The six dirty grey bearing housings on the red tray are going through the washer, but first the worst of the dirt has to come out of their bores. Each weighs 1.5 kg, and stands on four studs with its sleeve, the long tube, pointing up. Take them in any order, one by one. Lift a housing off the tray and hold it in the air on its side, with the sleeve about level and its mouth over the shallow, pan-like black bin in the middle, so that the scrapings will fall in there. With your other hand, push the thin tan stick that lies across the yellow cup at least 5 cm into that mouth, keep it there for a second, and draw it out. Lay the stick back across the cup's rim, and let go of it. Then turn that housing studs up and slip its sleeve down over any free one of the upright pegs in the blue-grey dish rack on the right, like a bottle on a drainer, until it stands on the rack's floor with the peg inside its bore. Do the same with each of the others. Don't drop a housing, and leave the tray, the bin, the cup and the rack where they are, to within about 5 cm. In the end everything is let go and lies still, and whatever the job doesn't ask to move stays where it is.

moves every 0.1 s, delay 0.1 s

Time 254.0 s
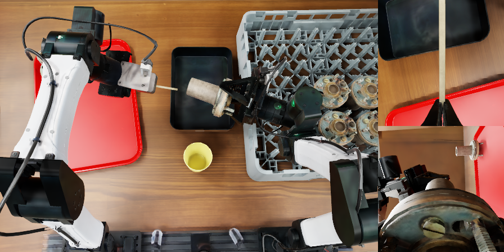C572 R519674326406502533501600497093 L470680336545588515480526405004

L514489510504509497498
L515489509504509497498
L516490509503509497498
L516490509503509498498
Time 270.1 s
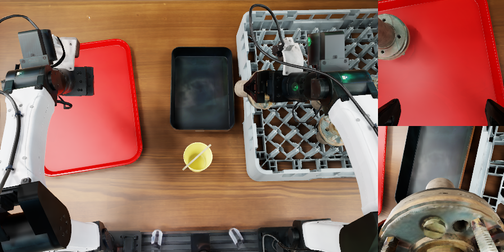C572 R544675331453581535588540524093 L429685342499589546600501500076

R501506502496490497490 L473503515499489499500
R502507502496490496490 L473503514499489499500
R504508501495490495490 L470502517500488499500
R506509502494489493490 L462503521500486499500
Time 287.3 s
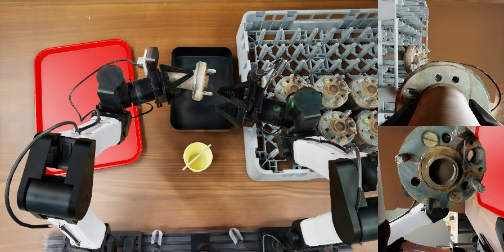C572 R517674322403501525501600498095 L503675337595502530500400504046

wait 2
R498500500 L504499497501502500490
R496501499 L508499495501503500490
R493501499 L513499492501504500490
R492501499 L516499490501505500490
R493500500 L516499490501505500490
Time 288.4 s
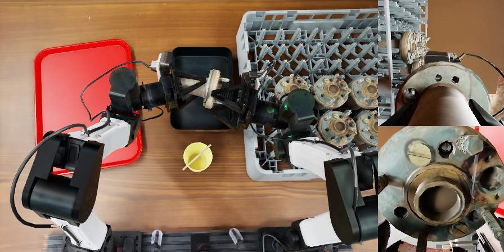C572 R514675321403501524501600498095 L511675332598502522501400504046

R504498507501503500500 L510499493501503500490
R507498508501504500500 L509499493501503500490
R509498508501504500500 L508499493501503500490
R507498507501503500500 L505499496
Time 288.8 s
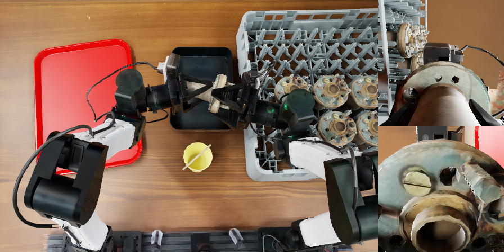C572 R514675322403501525501600498095 L515675329598502518501400504046

R509498508500503500500 L504499496501502500490
R510498508500504500500 L505499495501503500490
R511498508500504500500 L505499495
R511498509500504500500 L506499494501503500490
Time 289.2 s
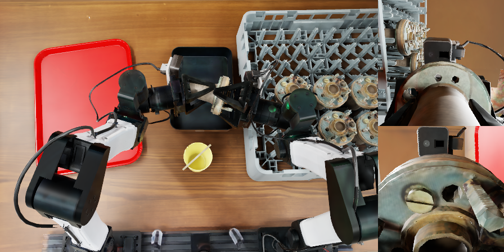C572 R515675323404501527501600498095 L516675328599502516501400504046

R512498509500504500500 L507499493501504500490
R510498508500504500500 L505499494501503500490
R508498506 L503499495
R505498505 L501499498
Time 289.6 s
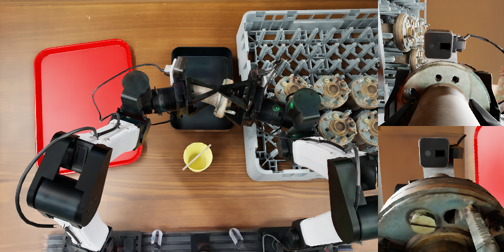C572 R518674324404501529501600498095 L518675326599502514501400504046

R505498504
R505498504
R505498504
R504498503
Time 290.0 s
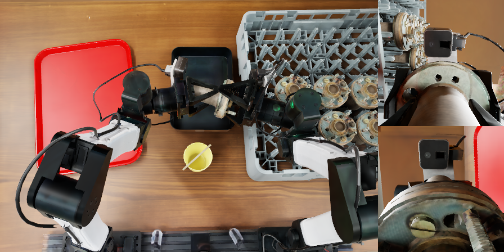C572 R518675324404501530501600498095 L518675326599502514501400504046

R503498503
R503498503
R502498502
R501498502
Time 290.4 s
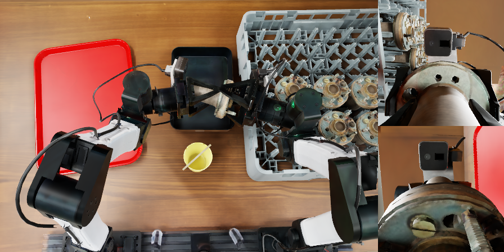C572 R519675325405501530501600498095 L518675326599502513501400504046

R500498501
R500498501
R500497501
R500497501
R500498501
R499498501
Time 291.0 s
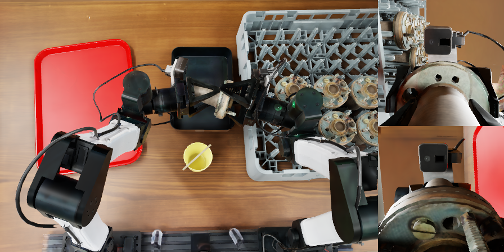C572 R519675325405502531501600498095 L518675326599502513501400504046

R499498500
R499498500
R499498499
R499498499
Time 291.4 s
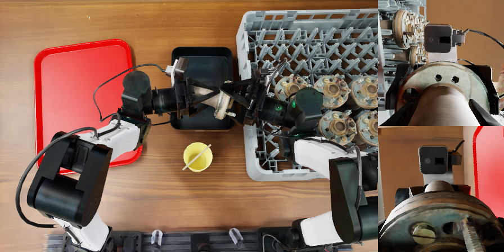C572 R519675325405502532501600498095 L518675325599502512501400504046

R499498499501499500460
R499498499501499500460
R499499499501499500460
R499499499501499500460
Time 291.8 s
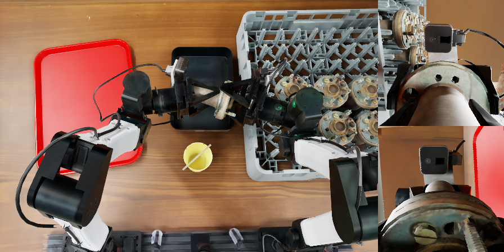C572 R519675325405502531501600498093 L518675325599501512501400504046

R499499500501499500460
R499497500 L500502501500500500523
R499494500 L500505501500500500523
R499494500 L500505501500500500520
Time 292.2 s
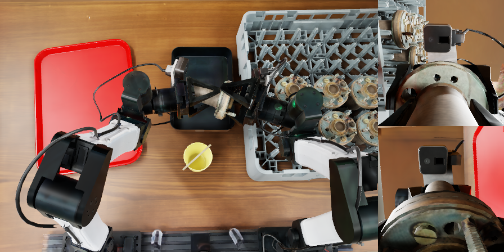C572 R519675325405502532501600497093 L518674325599501512500400502057

R499491500503499500490 L500510501496499501500
R499491500503499500490 L500510501496499501500
R499491499503499500490 L500510501496499501500
R499491499504499501490 L500510501497499501500
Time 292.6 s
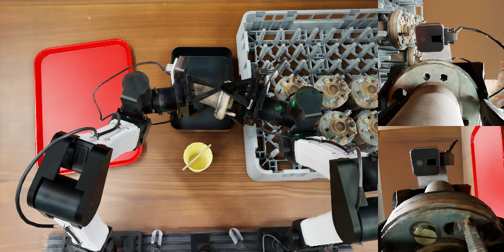C572 R519675325405503532501600495093 L518673325599500512500400501066

R499491499504499501490 L499510502497499501500
R499492499503499500490 L500510501497499501500
R499493499 L500511501496499501500
R499493500 L500511501496499501500
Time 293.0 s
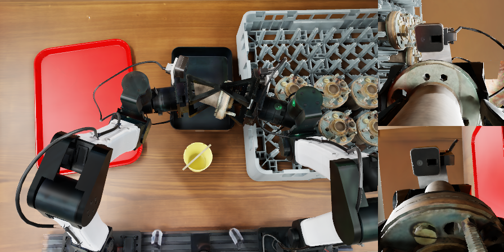C572 R519675325405503532501600495093 L518673325599499512499400500066

R499494500503499501490 L499511501496499501500
R500494500503499501490 L500511501496500501500
R500495500 L500511500496500501500
R499496500 L500512500495500502500
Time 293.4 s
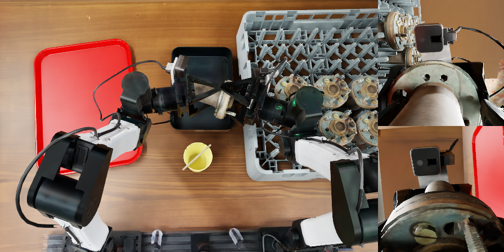C572 R519674325405502532501600496093 L518672325599499512499400499067

R499496500 L500511500495500502500
R499497500 L500511500496500502500
R500497500 L500510500496500501500
R500496500 L500509500497500501500
R500496500 L500509500497500501500
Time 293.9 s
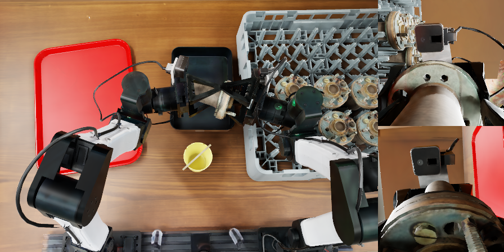C572 R519675325405502531501600496093 L518673325599499512499400500067

R500496501 L500507499
R500496501 L500506499
R500497502 L500505499
R500497502 L499505499
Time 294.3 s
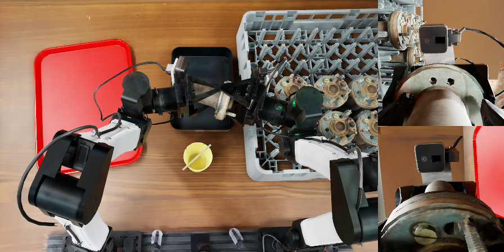C572 R519674325405502530501600496093 L518674326599500512499400501068

R500497502 L499503499
R500497502 L500502499
R500497502 L500502498
R501497502 L499502499
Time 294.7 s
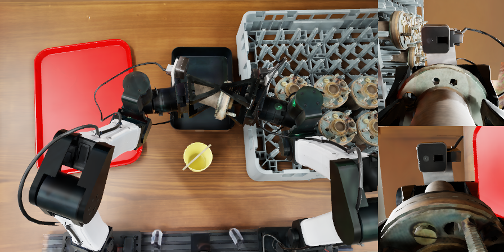C572 R519674325405502530501600496093 L518674326599500512500400501068

R501498502 L499502499
R500498502 L500502499
R500498502 L500502498
R500498502 L500502499
R500498501
R500498501
R500498501
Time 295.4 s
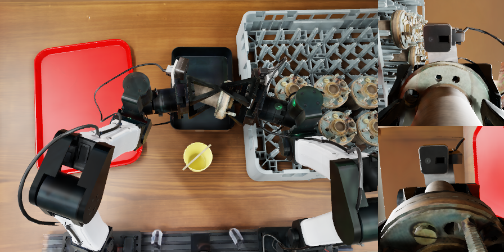C572 R519674325405502531501600497093 L518675325599500512500400502068

hold
hold
hold
hold
L492500501500500500524
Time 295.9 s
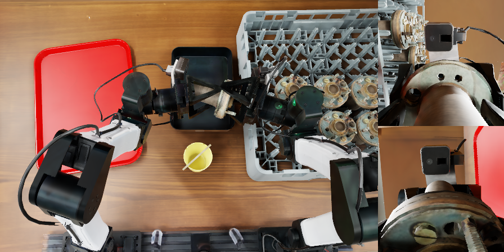C572 R519674325405502531501600497093 L518675325599500512500400502068

L485500501500500500524
L477499500500499500512
L470501499499498501506
R502499499 L462501493499494501506
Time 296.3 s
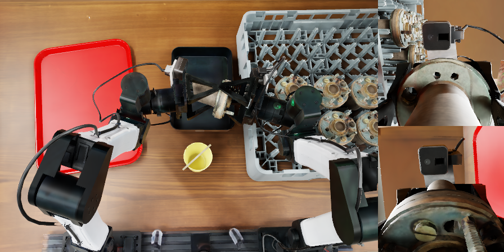C572 R518674325405502530501600497093 L516675325599500511500400503089

R503500501 L462494487502493500500
L470485477508494501500
L473484476510494502500
L479489475515496509500
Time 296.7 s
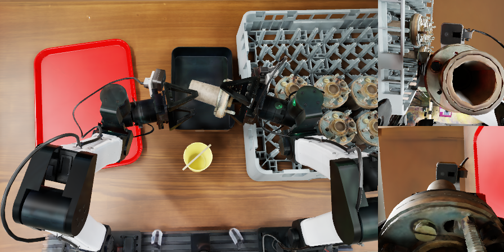C572 R519674326405502531501600497093 L504679321598503520502400509092

L483494476518497515500
L487493477526499518500
L487491480533499520500
L489496482533499521500
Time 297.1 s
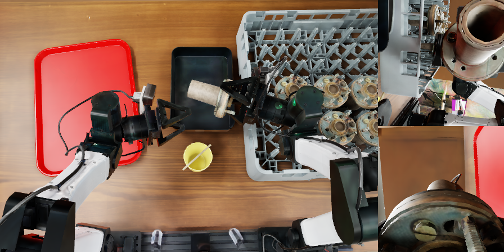C572 R519674326405502531501600497093 L500681311596518521516402508092

L490499483533499522500
L493502485531501523500
L495504485528503523500
L498504489527506523500
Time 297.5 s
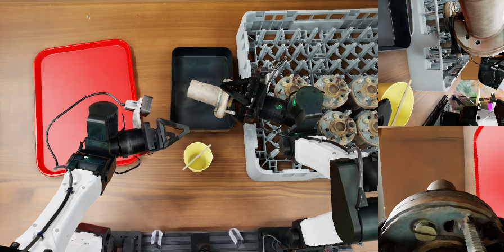C572 R519674326405502531501600497093 L496683303590534526538408489092

L499502492526508523500
L500499495525510522500
L500492499526511522500
L501488501527511521460
